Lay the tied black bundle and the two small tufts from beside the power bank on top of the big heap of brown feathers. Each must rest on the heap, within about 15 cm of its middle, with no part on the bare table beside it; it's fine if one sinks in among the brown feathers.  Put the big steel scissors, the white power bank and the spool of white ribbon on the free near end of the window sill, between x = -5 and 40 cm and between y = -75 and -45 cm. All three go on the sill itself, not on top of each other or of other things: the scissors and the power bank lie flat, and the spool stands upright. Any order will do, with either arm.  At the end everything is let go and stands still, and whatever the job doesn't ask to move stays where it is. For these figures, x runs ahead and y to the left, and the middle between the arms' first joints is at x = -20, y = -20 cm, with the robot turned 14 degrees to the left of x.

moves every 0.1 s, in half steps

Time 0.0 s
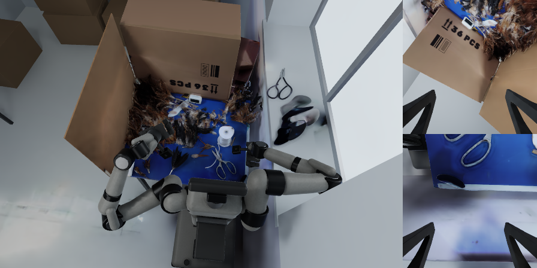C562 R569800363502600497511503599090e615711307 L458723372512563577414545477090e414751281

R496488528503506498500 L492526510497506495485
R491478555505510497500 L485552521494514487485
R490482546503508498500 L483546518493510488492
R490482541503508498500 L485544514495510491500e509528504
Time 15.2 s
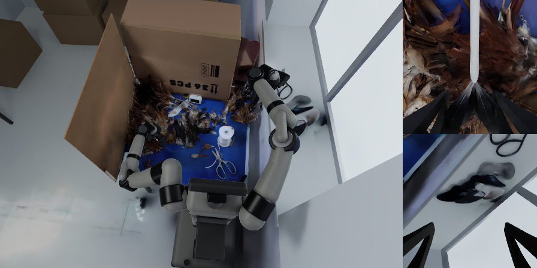C562 R589722417538592509567465565090e568674329 L423834416481597515437499422059e422762323

L499504503500500500522
L502500503500502500514
hold
hold
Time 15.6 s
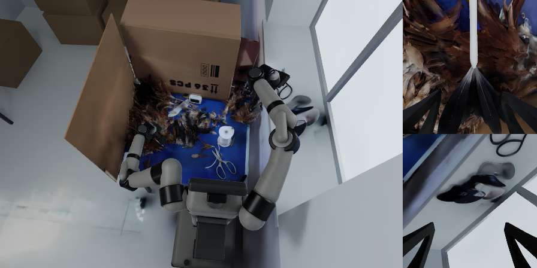C562 R589722417538592509567465565090e568674329 L423834417481597515437500422076e422762323

L503502498
hold
L507472496
L511444491
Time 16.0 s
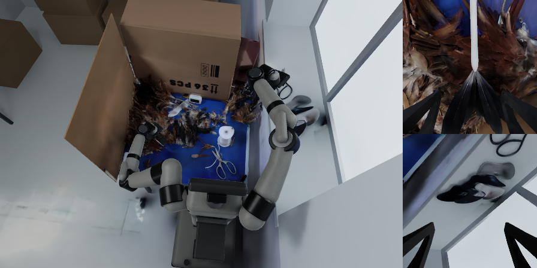C562 R589722417538592509567465565090e568674329 L426832416482597515436500423076e421762322

L521440473507502500494
L523452458512502500494
L532480441506504499489
L534498432504506500489
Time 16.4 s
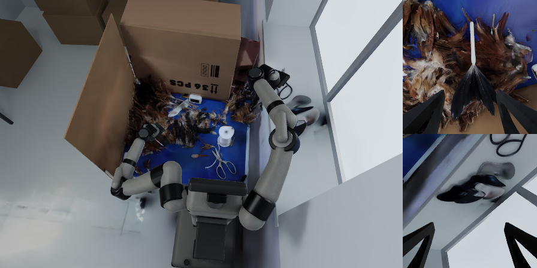C562 R589722417538592509567465565090e568674329 L431821409483596523434506425063e415760311

L535494434508508498489
L537494438510508496489
L522512428503514498489e501518425
L512526420498520497489e506520421
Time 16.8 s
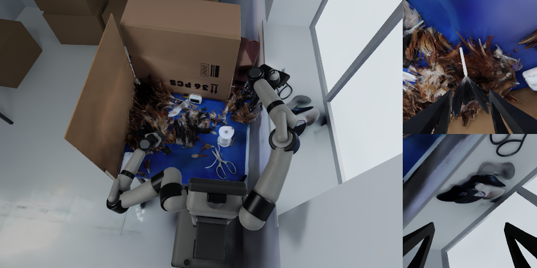C562 R589722417538592509567465565090e568674329 L435820398485594531428511432045e413761298

L507528423498520497492
L502530426496522498500
L488534430493524500500
L482532440494522501500
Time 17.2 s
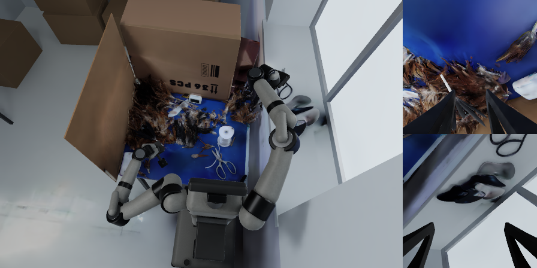C562 R589722417538592509567465565090e568674329 L434825384491595531417510445039e415763286

L474534446492522502500
L466536444491522505500e520518467
L468532452493520504500e523526469
L473528460497516502500
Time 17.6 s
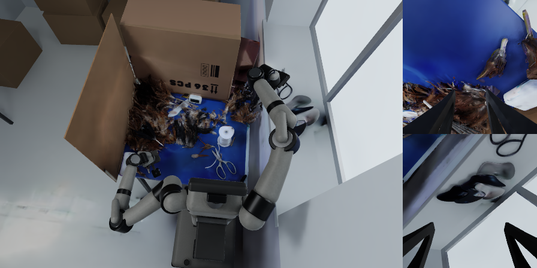C562 R589722417538592509567465565090e568674329 L429832374494596527409506459039e418766279

L469522468496516505500
L472520470494514506500
L479518473496512505500e520522490
L484510482498508504500e527532491
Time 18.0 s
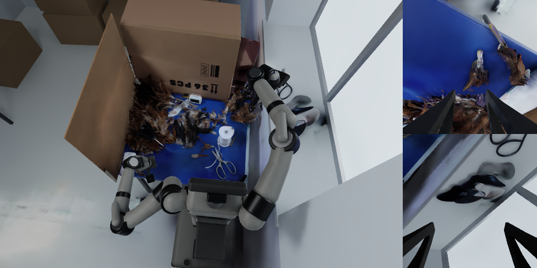C562 R589722417538592509567465565090e568674329 L423836367493597525405501468039e419767277

L489508490500504500500
L491508494
L489508490498504501500
L490508487497506502500e515516498
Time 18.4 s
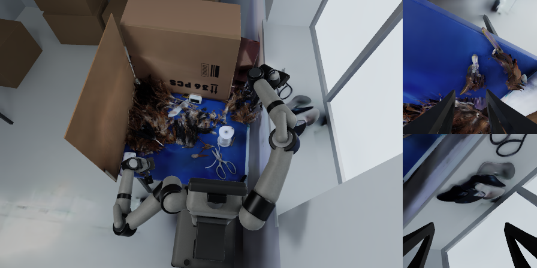C562 R589722417538592509567465565090e568674329 L422838366493597524404501472039e421769276

L489508486497506502500e518520498
L492506495500504500500
L494504494
L497502495
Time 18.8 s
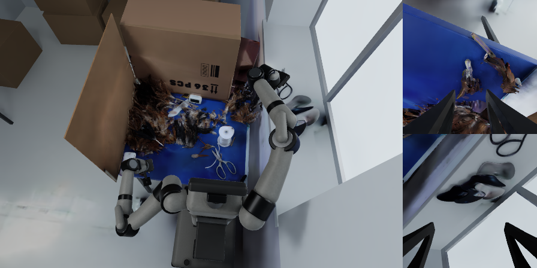C562 R589722417538592509567465565090e568674329 L420839364494597524403500474039e423771276

L498502497
hold
hold
L498520501499502503500
L501540502
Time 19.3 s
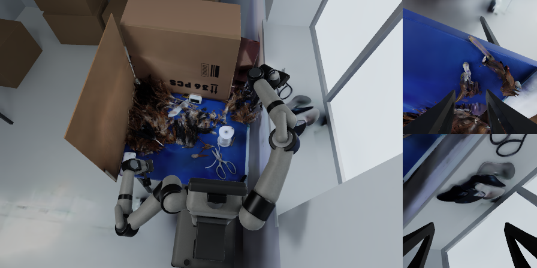C562 R589722417538592509567465565090e568674329 L420842364493597523403499475039e423771276

L505544501500502500500
L501532506501504502500
L500522504e509514506
L500512504e516520504
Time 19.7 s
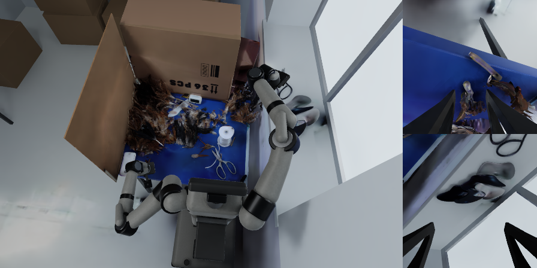C562 R589722417538592509567465565090e568674329 L421848364492597523403498478039e422771277

L501504506502498499494
L501502502501498497494
L501500502499500498489
L501500502500500500489
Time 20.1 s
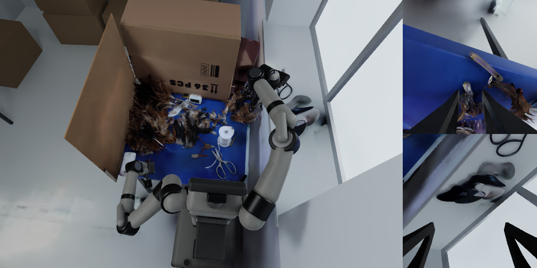C562 R589722417538592509567465565090e568674329 L420849364493597523403498477026e423772278

L502498503500500500489
L503500501500500500489
L503500501500500500490
L502500499500500500493
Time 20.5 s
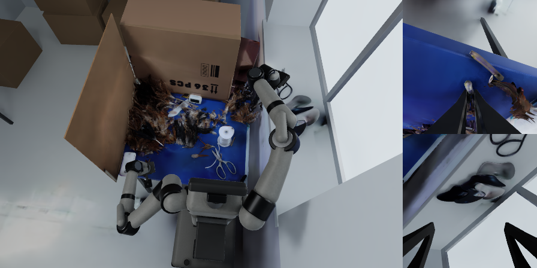C562 R589722417538592509567465565090e568674329 L421849364493597523403498477009e423772278

L500500500500500500495
L500500500500500500495
L500500500500500500495
L500500500500500500495
L500490500500500500504
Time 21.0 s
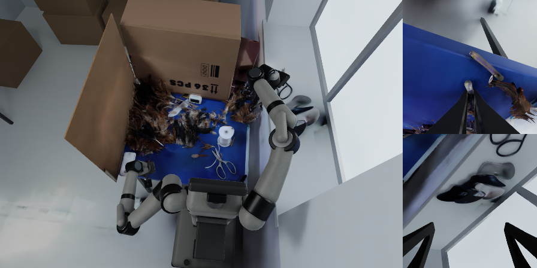C562 R589722417538592509567465565090e568674329 L421849364493597523403498477008e424773278

L500482500
L500454504
L500430507
L486426546503490501500
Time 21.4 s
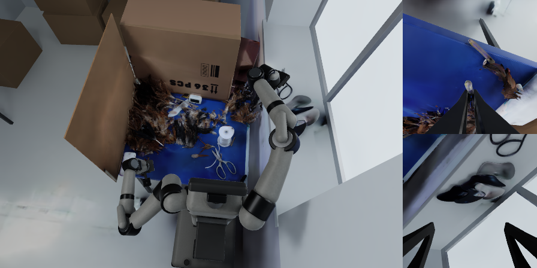C562 R589722417538592509567465565090e568674329 L420840365492597522403498476008e424773279

L475432581504482500500
L468444590507480500500e466478568
L474460577505484501500e457462557
L472474562499486503500
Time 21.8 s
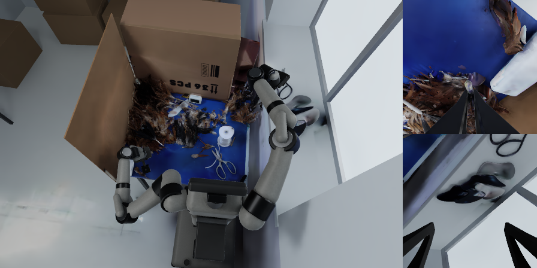C562 R589722417538592509567465565090e568674329 L416830380490597523407499464008e420771290

L480480545500490500500
L483474553503488501500
L486476562501484502500
L486472572503484501500
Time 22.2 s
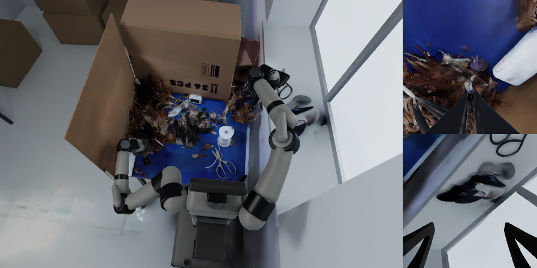C562 R589722417538592509567465565090e568674329 L413827391488597521411499455008e418768299

L485472556504488502500
L494476555504488502500
L504486563502484499500
L504480575503482501500
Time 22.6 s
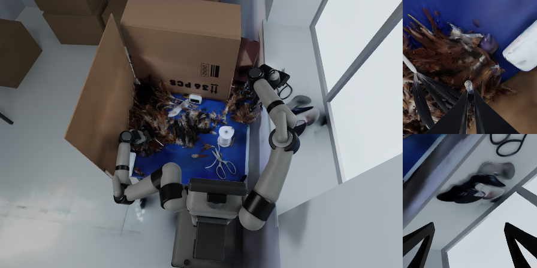C562 R589722417538592509567465565090e568674329 L413824402485597520415498447008e418765309

L496474559505488501500
L505480558505488501500
L508494556501484502500
L520494556502488499500
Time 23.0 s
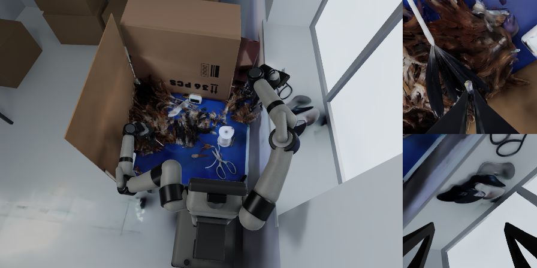C562 R589722417538592509567465565090e568674329 L416823413483596520420498440008e420763319

L509484553504490500500
L503488536503492501500
L507494526501492502500
L504500521501492502500
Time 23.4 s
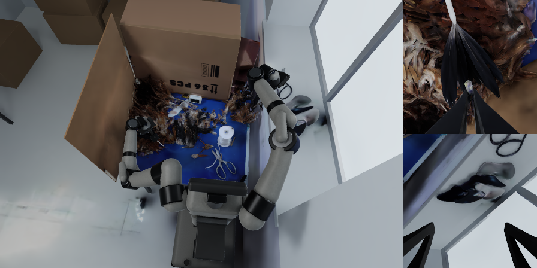C562 R589722417538592509567465565090e568674329 L417821420481596521423499436007e423763325

L505502520500494500500
L503498520
L502494518501494502500
L500496516501494502500
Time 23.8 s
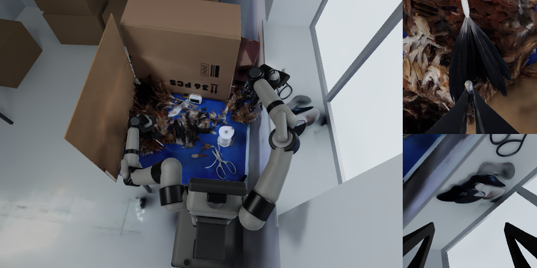C562 R589722417538592509567465565090e568674329 L419820423481596520425499434007e425763328

L502500515
L501500513500496500500
L501498509
L498498504
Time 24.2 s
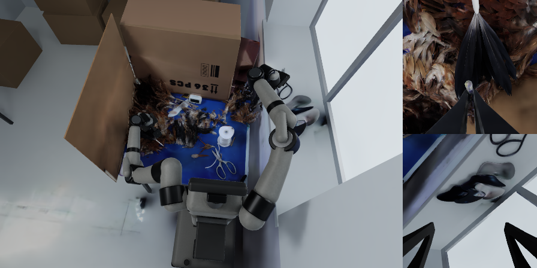C562 R589722417538592509567465565090e568674329 L420820425481596520426499433007e426762330

L496500500
L496502500
L496500500
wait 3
L497518499502498499500
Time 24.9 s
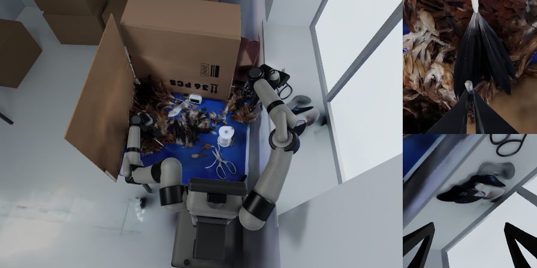C562 R589722417538592509567465565090e568674329 L419821425480596520426499432007e426762330

L498536497501498497500
L502538496
L507532496
L505514501501500497526
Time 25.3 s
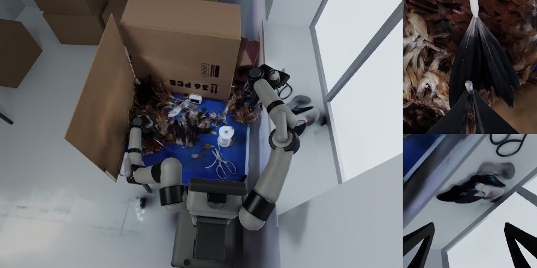C562 R589722417538592509567465565090e568674329 L418826425480596519427499432012e428764330

L503504501502500499526
L503502501502500499516
hold
hold
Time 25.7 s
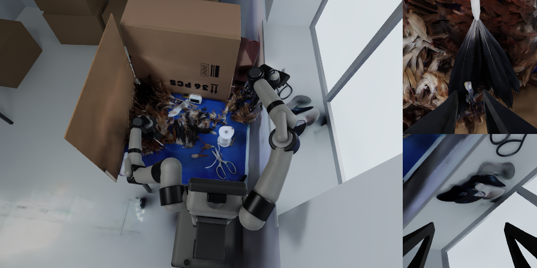C562 R589722417538592509567465565090e568674329 L418827425481596519427499431032e428764330

hold
hold
L506470494
L509442488
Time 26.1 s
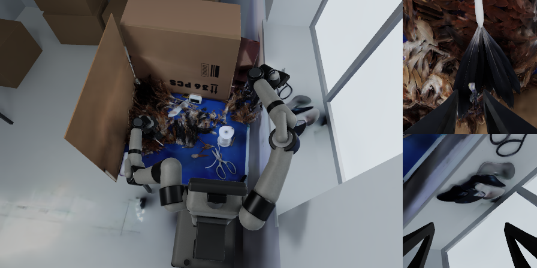C562 R589722417538592509567465565090e568674329 L421824424482596520426500432032e427765328

L498454462504498495505
L486480438507494493505
L487512421500494493500
L494530417499494494500
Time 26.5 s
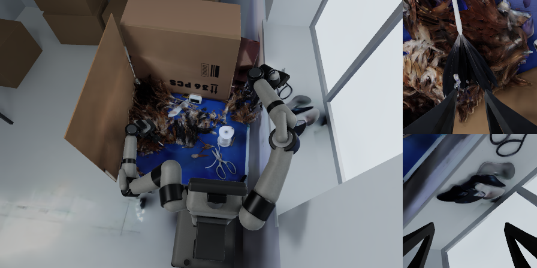C562 R589722417538592509567465565090e568674329 L419818414486596525429508430036e422768315

L494524424501494495500
L490522426501494495500e490514422
L493526427500494496500e493510427
L493526427498494497500
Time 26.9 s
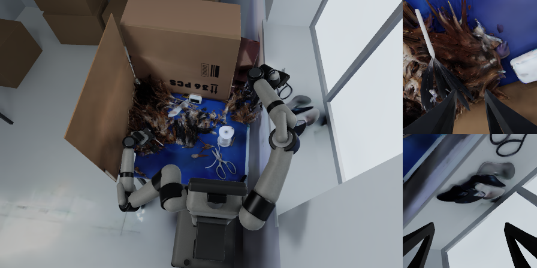C562 R589722417538592509567465565090e568674329 L417822400487596526433511427036e422772300

L494528429498494497500
L494528429496494498500
L496530428495494499500
L495528430496494500500
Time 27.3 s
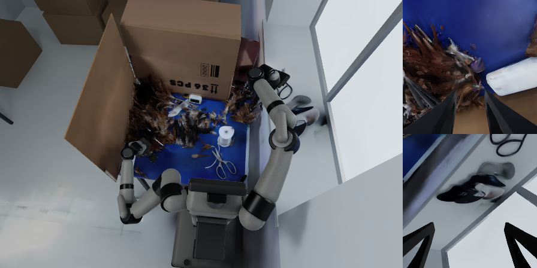C562 R589722417538592509567465565090e568674329 L414827386485596524437509423036e425775288

L495528430496494500500
L493528427494494501500
L490528431494494501500
L491526435494494501500
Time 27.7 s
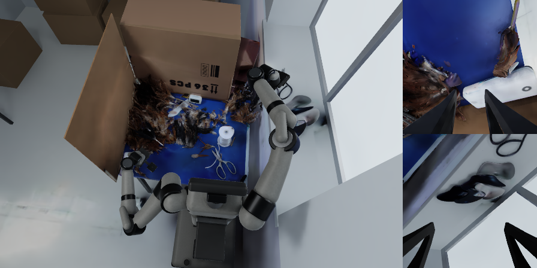C562 R589722417538592509567465565090e568674329 L412832372483597520441506419036e429777277

L492522441495494503500
L495520449495496503500
L497516460
L496508474498498501500e533520489
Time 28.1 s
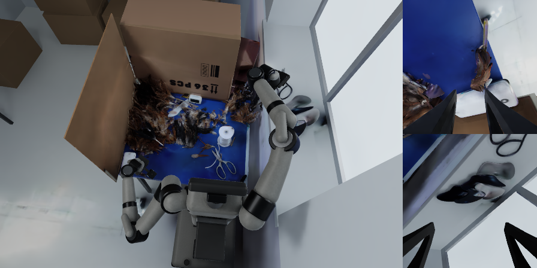C562 R589722417538592509567465565090e568674329 L411836363481597516443503418036e433778270

L496506479497498502500e537526496
L498506482
L496502486
L494502487498500501500
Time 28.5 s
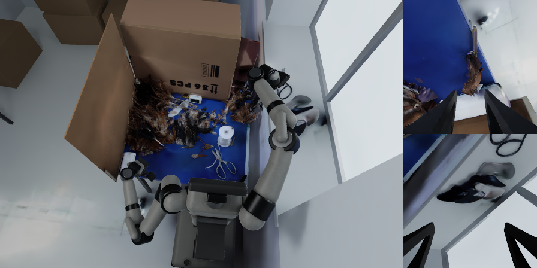C562 R589722417538592509567465565090e568674329 L410837360480597515445501417036e438781269

L498506485e529518501
L498506485498498501500e534522502
L496504486
L495500491
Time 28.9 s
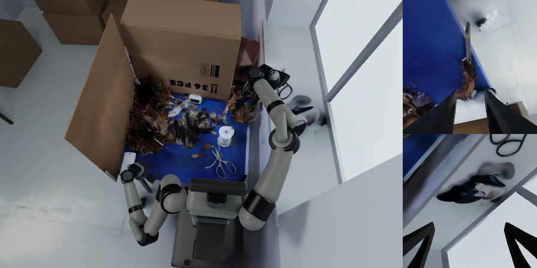C562 R589722417538592509567465565090e568674329 L410839357480597514446501416036e442783269

L495498496
Le510508505
Le510508505
hold
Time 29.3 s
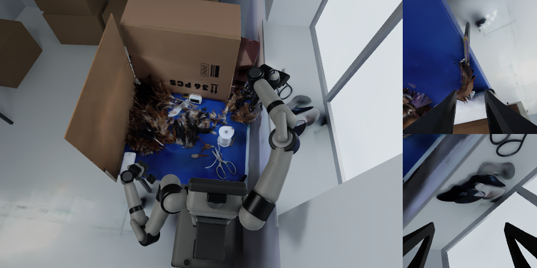C562 R589722417538592509567465565090e568674329 L411839357481597514445501416036e444784269

L496496500
hold
hold
hold
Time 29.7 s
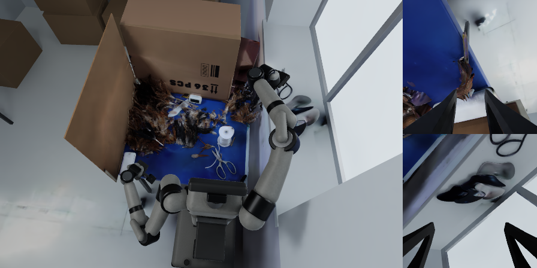C562 R589722417538592509567465565090e568674329 L410838357480597514445500416036e444784269

hold
hold
L499522503498502501500
L499542505498506501500
L506550506499508498500
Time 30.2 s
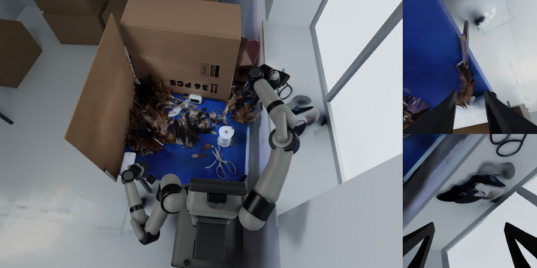C562 R589722417538592509567465565090e568674329 L409843357479597513444499417036e444785270

L503542505499506498500e511512519
L501528506e518516517
L506520506
L507512500501500497494
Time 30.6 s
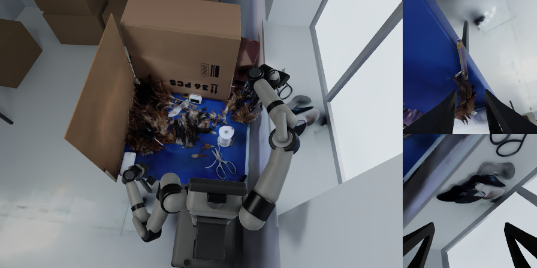C562 R589722417538592509567465565090e568674329 L409848358479597513442498419035e445786273

L507508500499500498494
L505506501499500498489
L505504501501500497489
L503504498500500500489
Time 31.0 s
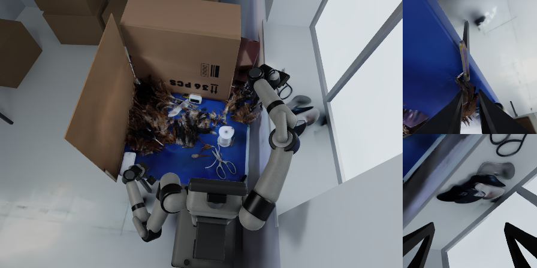C562 R589722417538592509567465565090e568674329 L409848358479597513442499419018e445786273

L503504498500500500490
L504504500500500500492
L504504500501500497494
L502502499502500499495
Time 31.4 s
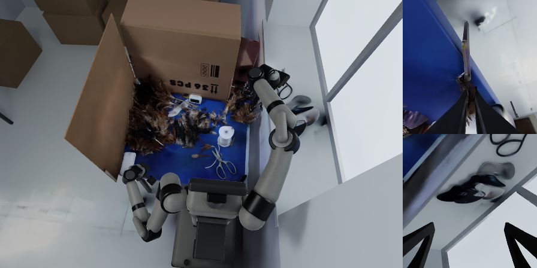C562 R589722417538592509567465565090e568674329 L409848358479597514442499419009e445787273

L500500500500500500495
L499500498500500500495
L500490500500500500504
L500482500
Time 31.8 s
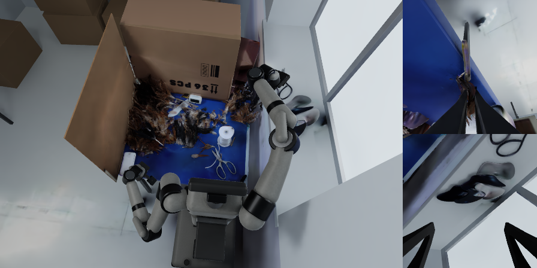C562 R589722417538592509567465565090e568674329 L410848358480597513442499419009e445787273

L498454501
L499430505e508504509
L496428547e485502540
L496436589
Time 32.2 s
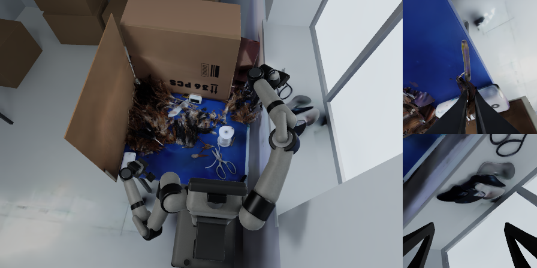C562 R589722417538592509567465565090e568674329 L410837362480597512442498418009e444786276

L492446599
L487460583502502503500e439474554
L492474571e437466543
L491482547
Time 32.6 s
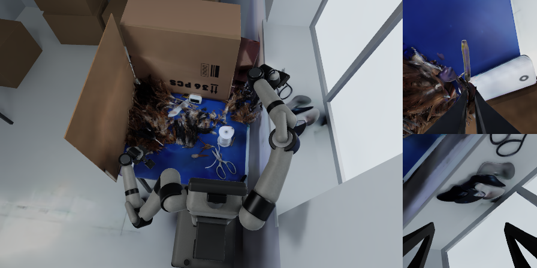C562 R589722417538592509567465565090e568674329 L408830378479597513442498419009e433782288

L494476555504502502500
L499478564
L498474577e449458555
L490474556e449454536
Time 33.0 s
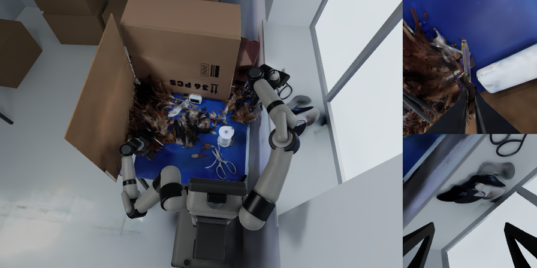C562 R589722417538592509567465565090e568674329 L409827390479597514441499419009e428778297

L492474552502504503500
L501482563
L505478577
L494472560e473460544
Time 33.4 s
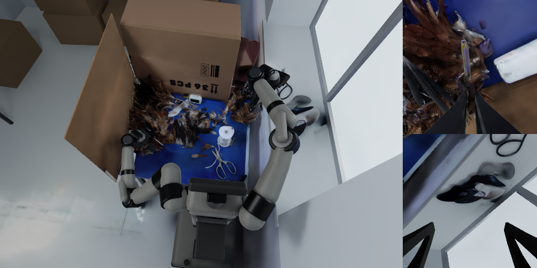C562 R589722417538592509567465565090e568674329 L410824401480597514440499420009e423772307

L498474558e473456544
L501486556
L506484560503502501500
L501476556505500501500
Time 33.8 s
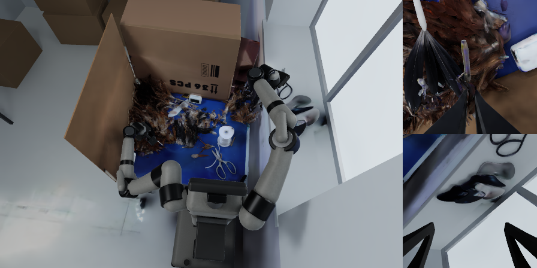C562 R589722417538592509567465565090e568674329 L410822411479597514439498420009e421766316

L502484538
L506492529e494476525
L504496526e493476523
L497492523
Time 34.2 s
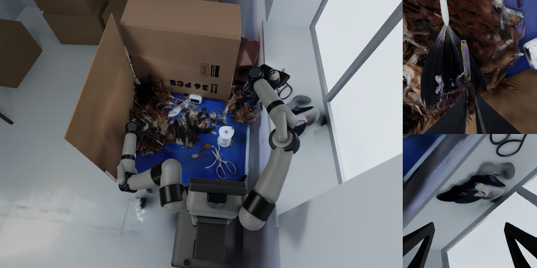C562 R589722417538592509567465565090e568674329 L412822416479597514439498421009e421763321

L494484525
L499488522
L506498517
L503498517
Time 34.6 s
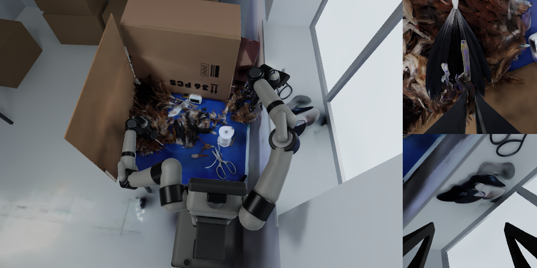C562 R589722417538592509567465565090e568674329 L412821419479597514440499420009e422761324

L503496517
L503492512e495486508
L500496504e492488502
L496498500
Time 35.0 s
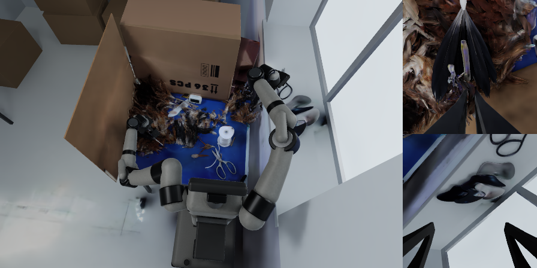C562 R589722417538592509567465565090e568674329 L413821421479597515439499421009e422760326

L495496503
L497496502
L499496503
L499496503
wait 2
